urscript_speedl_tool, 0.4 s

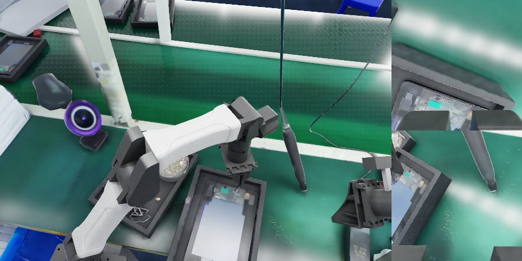R 345 625 205, -51 77 38, 86 42 29, 20. L 120 664 316, 6 100 2, 99 -6 16, 1. Camera 771, 0 80 60, 100 0 0

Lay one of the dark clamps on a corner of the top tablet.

speedl(in_tool([0.000, 0.000, 0.000, 0.00, 0.00, 0.00]), a=5) # right
rq_move(185) # right
speedl(in_tool([-0.029, 0.042, 0.069, 0.01, 0.01, -0.08]), a=5) # left
rq_move(255) # left
